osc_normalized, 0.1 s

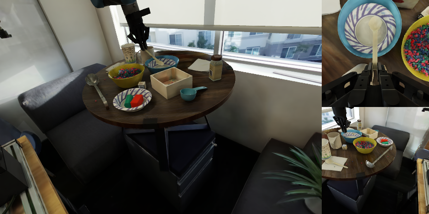R 753 73 134, 8 -17 -98, -99 7 -9, 10. Camera 220 -591 361, 53 60 -60, 68 -72 -11

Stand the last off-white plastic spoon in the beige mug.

[0.048, 0.045, 0.111, 0.146, 0.007, 0.001, 0.99]
